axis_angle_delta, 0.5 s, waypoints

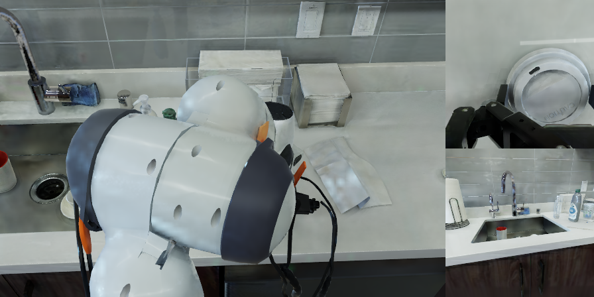R 330 -296 12, -1 0 -100, 34 94 0, 88. Camera -201 -6 862, 66 -23 -72, -33 -94 0

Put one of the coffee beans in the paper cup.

position: 0.2 -0.4 3.4; rotation: -0.05 -0.73 -0.68 0.3; gripper: 8.8
